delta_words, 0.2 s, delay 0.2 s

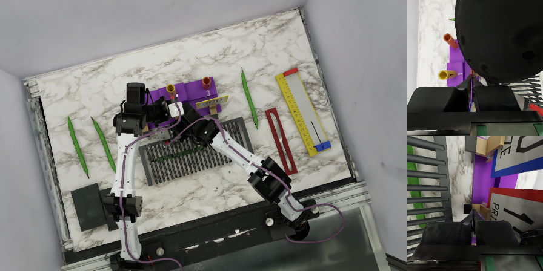R -90 1294 197, -62 77 14, -31 -40 86, 0. L -105 1189 219, 77 60 23, 24 6 -97, 3. Camera 1342, 0 99 11, 100 0 0

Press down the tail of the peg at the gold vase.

R right 9 down 16 near 8 tipnear 2 tipright 3 L left 1 up 7 near 2 tipaway 1 close 2
